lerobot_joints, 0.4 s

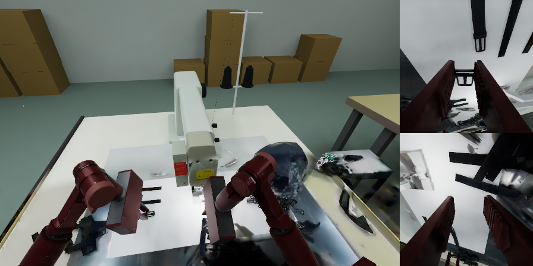R joints 147 -93 -121 -96 26 115 125, 473 -32 91, 27 21 -94, -95 -11 -30, 31. L joints 44 91 -56 -104 -24 113 -139, 500 180 80, 22 -23 -95, 98 6 21, 19. Base. Camera 139 0 689, 81 -1 -59, -1 -100 1
{"right_j1.pos": 147.3, "right_j2.pos": -93.0, "right_j3.pos": -120.6, "right_j4.pos": -95.8, "right_j5.pos": 25.5, "right_j6.pos": 114.7, "right_j7.pos": 125.2, "right_grip.pos": 34, "left_j1.pos": 44.1, "left_j2.pos": 91.4, "left_j3.pos": -55.8, "left_j4.pos": -104.2, "left_j5.pos": -24.2, "left_j6.pos": 113.2, "left_j7.pos": -138.5, "left_grip.pos": 21, "forward.pos": 0.0, "left.pos": 0.0, "turn_left.pos": 0.0}

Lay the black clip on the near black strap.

{"right_j1.pos": 147.1, "right_j2.pos": -83.9, "right_j3.pos": -113.1, "right_j4.pos": -99.6, "right_j5.pos": 31.7, "right_j6.pos": 122.7, "right_j7.pos": 115.2, "right_grip.pos": 34, "left_j1.pos": 32.7, "left_j2.pos": 91.6, "left_j3.pos": -64.8, "left_j4.pos": -81.0, "left_j5.pos": -31.3, "left_j6.pos": 112.9, "left_j7.pos": -132.2, "left_grip.pos": 7, "forward.pos": 0.0, "left.pos": 0.0, "turn_left.pos": 0.0}
